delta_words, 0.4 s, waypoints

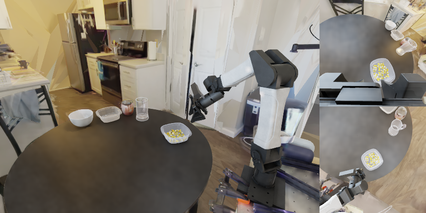R 169 423 801, -76 64 14, -3 -26 97, 55. Camera 625, 0 41 91, 100 0 0

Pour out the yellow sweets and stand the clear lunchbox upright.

R right 6 down 52 away 26 tipaway 4 ccw 12 tipright 1 close 1
